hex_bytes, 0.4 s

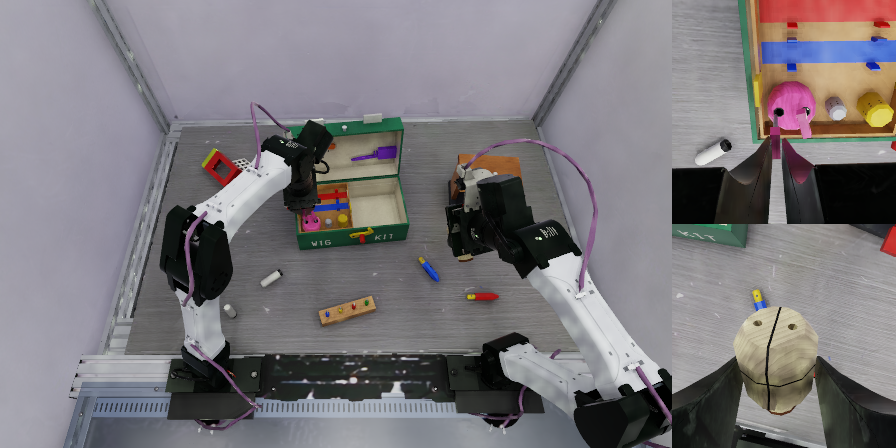R 245 754 397, -17 77 62, 96 0 27, 51. L -98 818 509, -4 95 31, 100 1 9, 6. Camera 955, -2 87 50, 100 2 0

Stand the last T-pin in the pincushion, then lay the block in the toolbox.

8017FE8068037F9809E0C8027FC7FB7FC8067FFFFF
